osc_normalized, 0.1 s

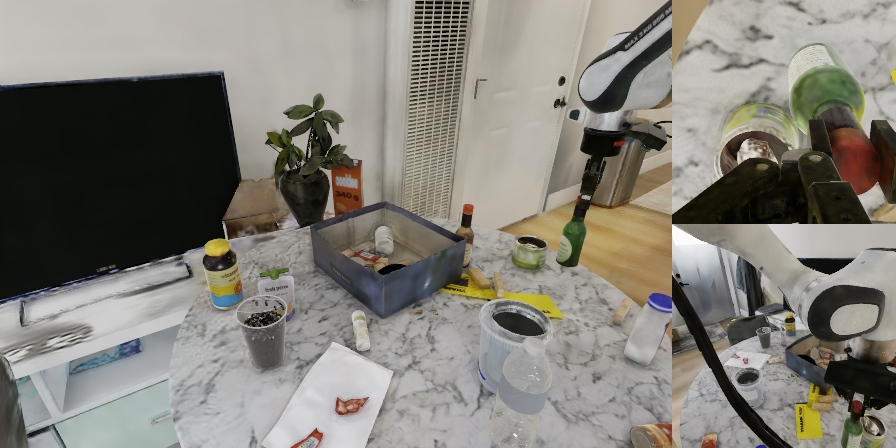R 464 -359 222, 0 0 -100, -17 99 0, 25. Camera 267 612 584, 65 -61 -44, -69 -72 -2

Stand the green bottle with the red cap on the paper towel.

[0.001, -0.002, -0.002, 0.000, 0.000, 0.000, 0.99]
